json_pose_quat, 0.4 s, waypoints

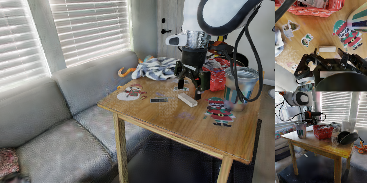R 464 141 28, 1 5 -100, -97 25 1, 88. Camera 145 595 334, 71 -52 -47, -61 -79 -6
{"arm": {"position": [0.464, 0.141, 0.028], "rotation": [0.017, -0.613, 0.790, 0.016], "gripper": 0.088}}

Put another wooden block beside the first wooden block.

{"arm": {"position": [0.470, 0.082, 0.120], "rotation": [0.013, -0.620, 0.785, 0.011]}}
